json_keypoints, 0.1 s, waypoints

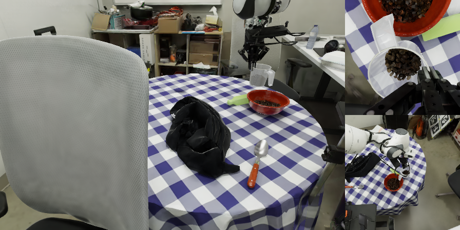R 465 -531 143, -9 -4 -100, 89 45 -10, 4. Camera 401 402 439, 37 -77 -52, -90 -43 -1
{"arm": {"points": [476.4, -526.5, 262.6, 455.0, -536.8, 144.4, 476.0, -526.2, 142.0]}}

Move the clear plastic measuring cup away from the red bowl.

{"arm": {"points": [475.6, -526.9, 260.6, 455.6, -536.5, 142.2, 473.7, -527.5, 140.1]}}
